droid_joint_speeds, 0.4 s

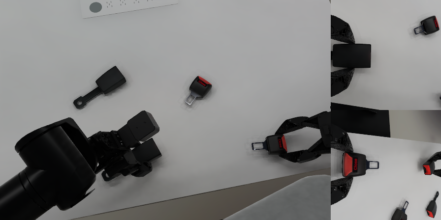R joints 9 -46 5 -87 -1 -9 72, 319 -280 36, 8 70 -71, 99 -10 1, 51. L joints -36 44 -62 -117 31 67 -19, 359 69 39, 13 -41 -90, -95 -32 0, 49. Camera 157 50 895, 34 -6 -94, -19 -98 0

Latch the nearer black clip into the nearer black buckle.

[0.54, 0.23, -0.19, -0.85, 0.09, 0.88, -0.58, 0.90, -0.46, -0.11, -0.58, 0.28, -0.40, -0.48, -0.62, 0.93]
